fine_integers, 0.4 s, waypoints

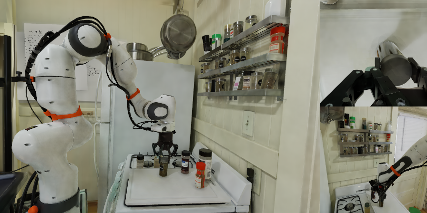R 456 105 144, 0 1 -100, 94 -34 0, 44. Camera 71 -607 484, 43 90 -7, 90 -43 6
45559,10502,14353,-25691,-17985,-30,4418

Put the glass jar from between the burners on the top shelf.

45423,10416,14421,-25716,-18002,-6,7103
